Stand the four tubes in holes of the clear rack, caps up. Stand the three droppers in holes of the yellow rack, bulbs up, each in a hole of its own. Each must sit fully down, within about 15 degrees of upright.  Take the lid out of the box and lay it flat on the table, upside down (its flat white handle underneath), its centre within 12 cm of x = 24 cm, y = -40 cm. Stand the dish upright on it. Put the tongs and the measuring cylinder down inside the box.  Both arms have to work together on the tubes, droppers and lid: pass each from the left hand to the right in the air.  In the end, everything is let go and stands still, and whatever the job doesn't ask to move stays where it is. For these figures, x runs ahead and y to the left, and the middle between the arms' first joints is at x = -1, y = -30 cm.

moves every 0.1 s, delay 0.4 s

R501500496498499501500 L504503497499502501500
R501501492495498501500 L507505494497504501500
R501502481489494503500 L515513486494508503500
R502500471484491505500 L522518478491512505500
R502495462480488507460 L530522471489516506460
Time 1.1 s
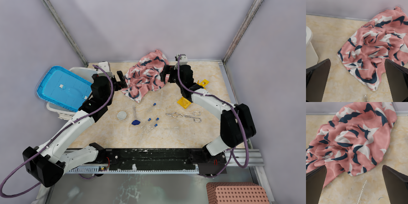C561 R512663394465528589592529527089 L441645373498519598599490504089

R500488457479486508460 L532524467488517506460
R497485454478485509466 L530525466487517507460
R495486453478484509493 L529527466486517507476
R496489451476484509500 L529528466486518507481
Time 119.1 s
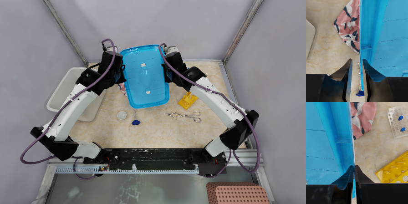C561 R511647375483559579598501520002 L450639369497558581600494507016

R534491514499503499499 L503539483489495498539
R540486516 L504554485486496498539
R541482515500501498499 L507560485485497498528
R540478514500500498499 L510557486486497496500
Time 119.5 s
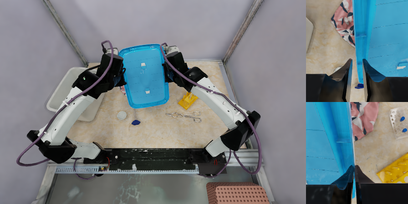C561 R511646375482559579598503520002 L452637363501559581600493505016

R539478513 L513552488487498494500
R539480513499499498499 L515550488488498493500
R538484512498498498499 L515551489488498493500
R537488513497498497499 L516553488487498493500
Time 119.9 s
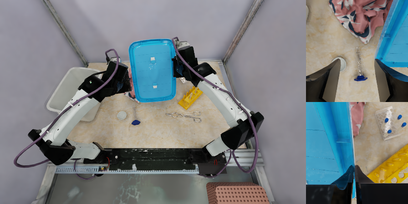C561 R522645381486559579599504514002 L452647359498567575599493508055

R536492515496498497499 L516554488487498493500
R535496517495498497499 L516555488486498493500
R534501518494497497499 L516557488486498494500
R531505516493497497499 L515556489486498495500
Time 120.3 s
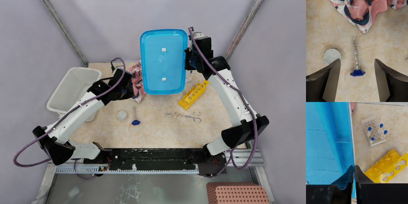C561 R538636387489556582599506509002 L455663355500575566599490510055

R521507511493496497499 L512546490489498496500
R516507509493496497499 L510540492491498497500
R512507507494496498499 L507535493493498498500
R511507508494496498499 L506535494493498499500
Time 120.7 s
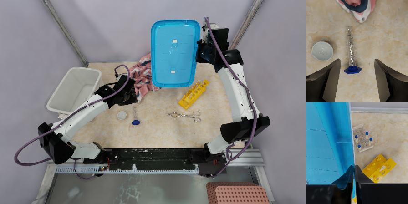C561 R549630391492554584600506506002 L458673352504580559598486512055

R511509507494497498499 L504535494493499500500
R510510507494497498499 L503532494493499500500
R505511505494497498499 L502526493494499500500
R503512504494497498499 L501524494495499501500
